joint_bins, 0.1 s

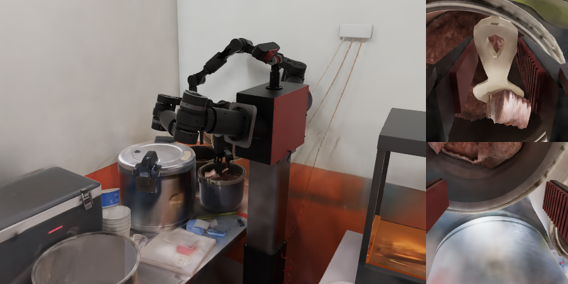R joints 17 64 107 56 -2 56 92, 529 -235 284, -11 9 -99, -99 -4 11, 74. L joints -8 98 0 -81 -87 70 86, 237 -94 230, 4 -10 -99, 37 93 -8, 33. Camera -763 1386 1045, 55 -76 -34, -81 -59 0

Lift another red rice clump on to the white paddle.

124 127 129 126 129 128 127 223 129 130 125 139 119 131 137 0
